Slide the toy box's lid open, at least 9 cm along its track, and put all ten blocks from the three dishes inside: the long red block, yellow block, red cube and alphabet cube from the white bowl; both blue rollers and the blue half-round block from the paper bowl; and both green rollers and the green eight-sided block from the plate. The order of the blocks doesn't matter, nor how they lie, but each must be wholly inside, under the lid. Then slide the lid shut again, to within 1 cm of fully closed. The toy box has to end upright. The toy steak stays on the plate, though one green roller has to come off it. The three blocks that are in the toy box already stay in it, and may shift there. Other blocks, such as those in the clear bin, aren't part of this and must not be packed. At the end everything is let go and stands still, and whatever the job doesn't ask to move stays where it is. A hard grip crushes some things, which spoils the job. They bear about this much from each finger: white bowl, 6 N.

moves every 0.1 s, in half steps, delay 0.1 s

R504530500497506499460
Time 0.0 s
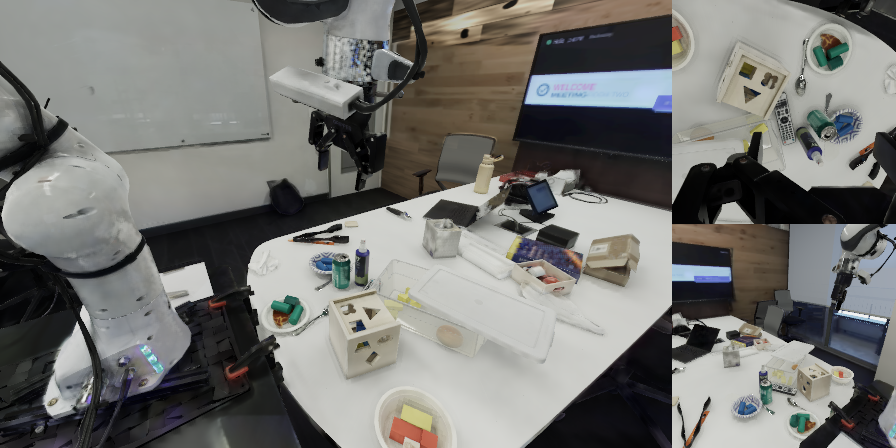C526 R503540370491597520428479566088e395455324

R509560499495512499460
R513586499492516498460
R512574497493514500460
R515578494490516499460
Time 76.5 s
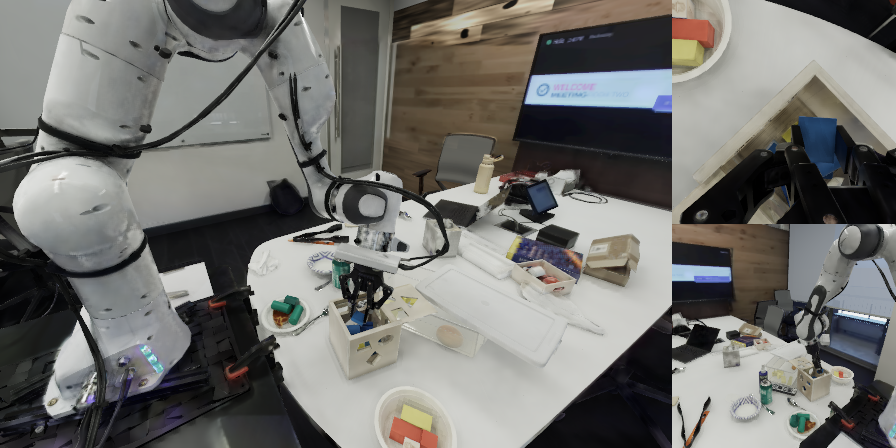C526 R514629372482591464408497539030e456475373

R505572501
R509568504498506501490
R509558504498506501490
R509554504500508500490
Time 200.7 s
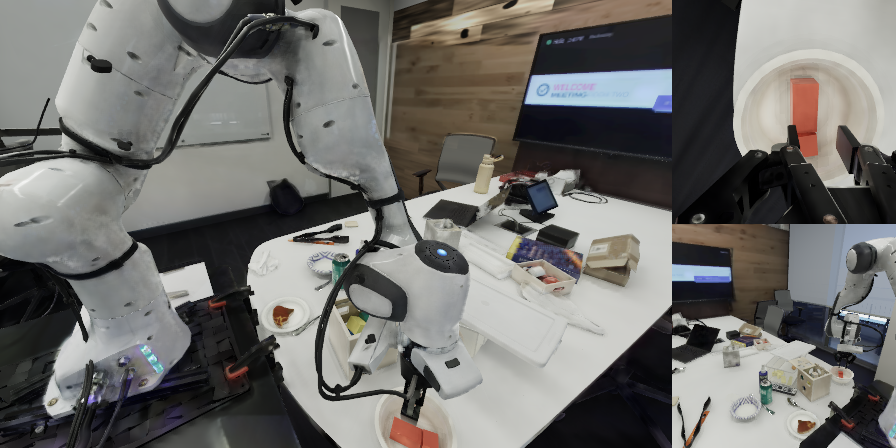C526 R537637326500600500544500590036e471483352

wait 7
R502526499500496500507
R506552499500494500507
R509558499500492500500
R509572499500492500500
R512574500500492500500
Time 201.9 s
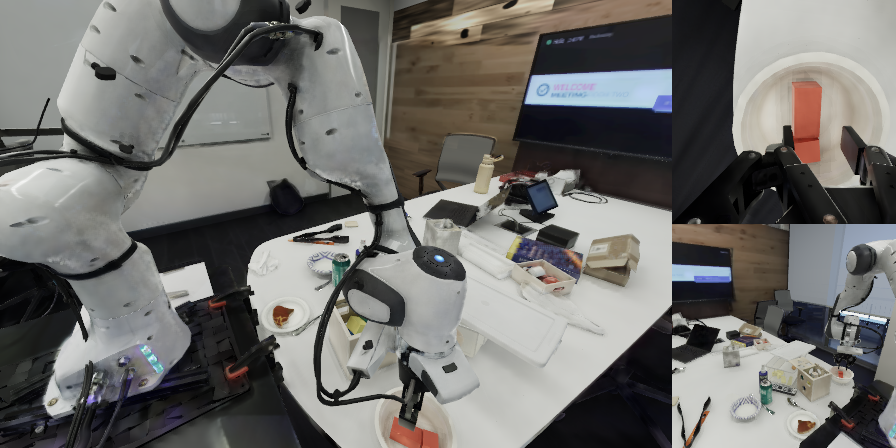C526 R536642326500600500543500590043e473485351

R512570500500494500500
R513562502
R513554502
R514540504
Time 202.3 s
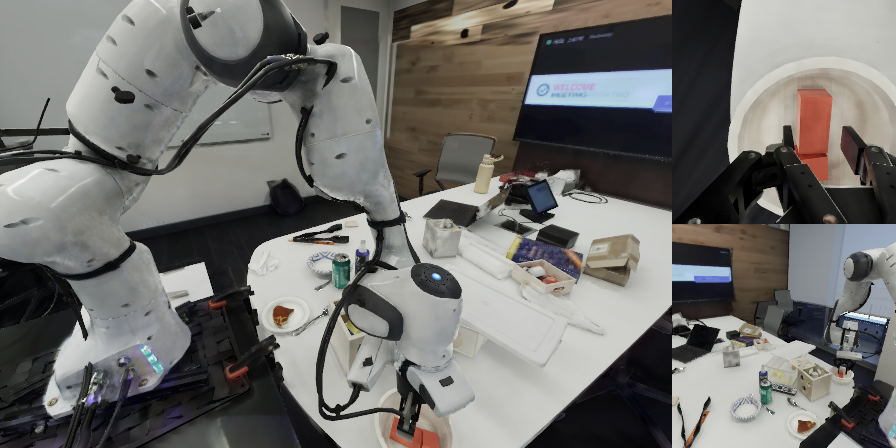C526 R536649325499600499542501591043e477490350

R512536505
R511534503
R509534504
R509536504
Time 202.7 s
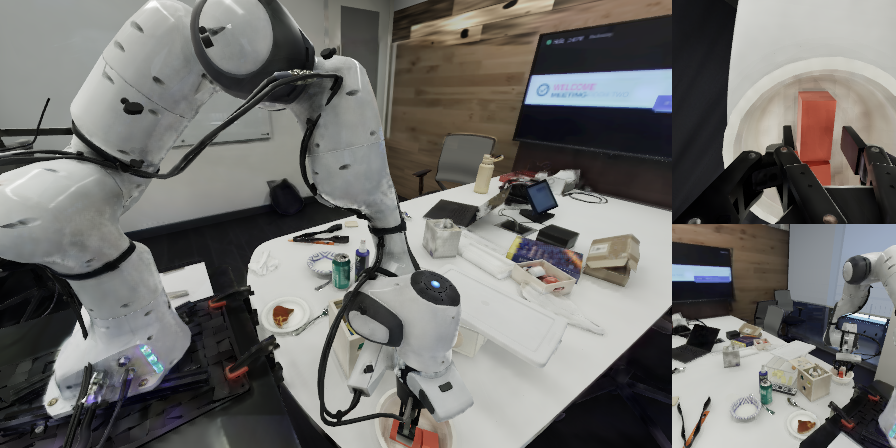C526 R536652325499600499541502591043e478492350

R507538505
R507538505
R507532505
R509526504
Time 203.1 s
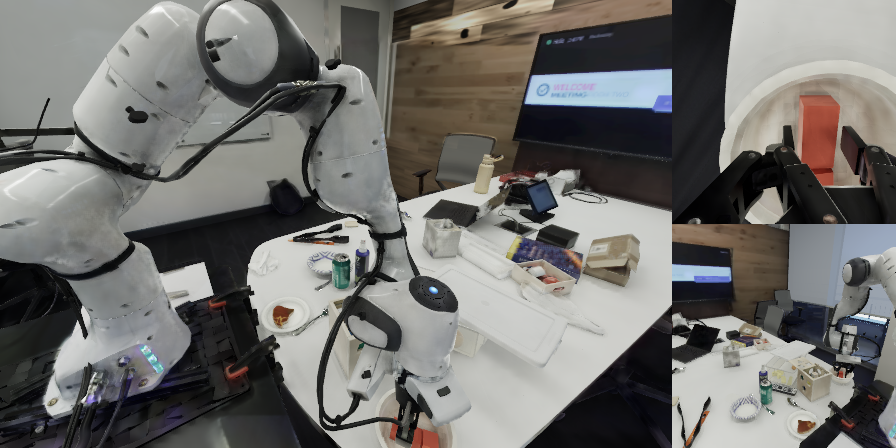C526 R536654325499600499541502591043e479494350

R509522504
R509518504
R509518504
R509516504
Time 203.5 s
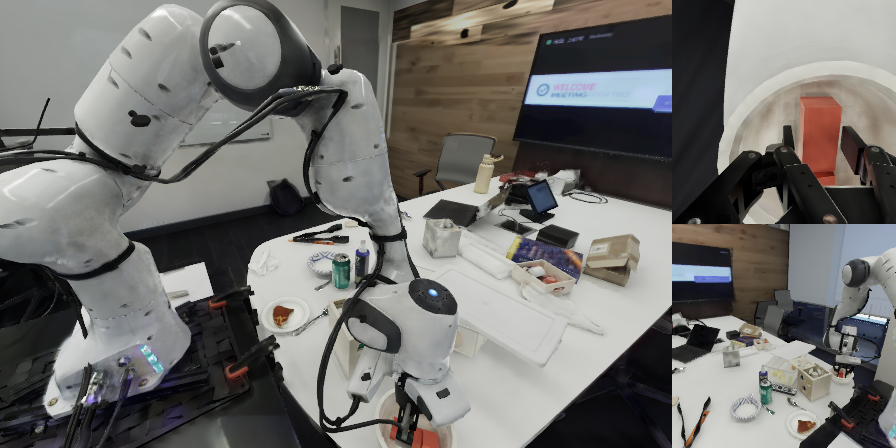C526 R536655325499600499541501591043e480495349

R508516502
R505512501
R503508501
hold
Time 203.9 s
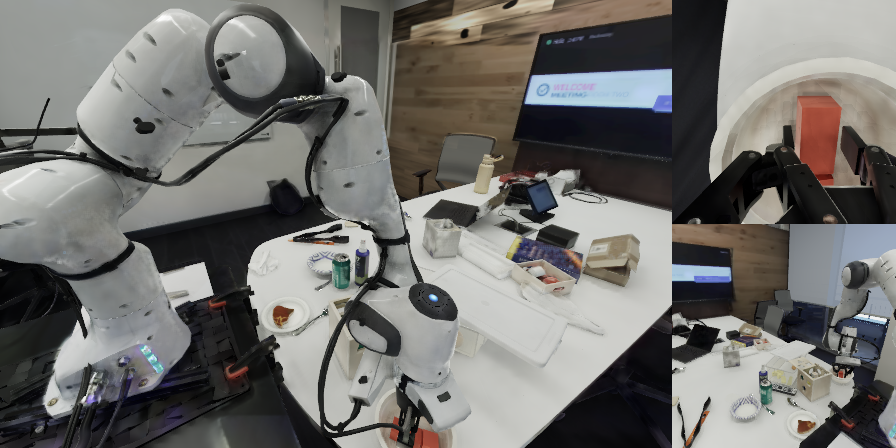C526 R537657326499600500540500592043e481497349

hold
R500496500
R500496500
R498496501
R498496501
R498496501
R498496501
R498496501
R498496501
R498496501
R498496501
R498496501
R498496501
R498496501
R498496501
R496498500
R496498500
